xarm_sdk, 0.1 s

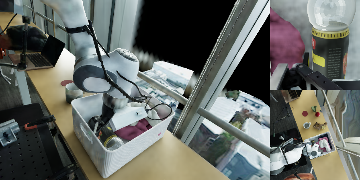R 512 -46 72, -2 13 -99, -100 -6 1, 82. Camera 286 -382 512, 62 62 -48, 77 -60 21
arm.set_servo_cartesian([511.6, -46.4, 72.2, 179.5, 7.3, -86.7])
arm.set_gripper_position(788)

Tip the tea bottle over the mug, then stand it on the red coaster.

arm.set_servo_cartesian([514.9, -46.2, 44.3, 179.9, 7.2, -86.4])
arm.set_gripper_position(789)
